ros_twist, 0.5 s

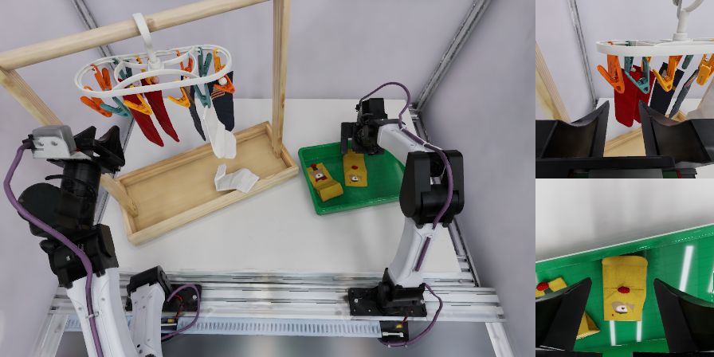R 477 -277 59, 53 -1 -85, -1 -100 1, 86. L 247 348 429, 97 3 26, 3 -100 1, 38. Camera -121 8 864, 51 2 -86, 2 -100 -1

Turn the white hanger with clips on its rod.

right_twist: {linear: {x: 0.000, y: -0.001, z: -0.003}, angular: {x: 0.00, y: 0.00, z: 0.00}}
right_gripper: {position: 0.087}
left_twist: {linear: {x: 0.001, y: 0.032, z: -0.001}, angular: {x: -0.01, y: 0.00, z: -0.02}}
left_gripper: {position: 0.038}
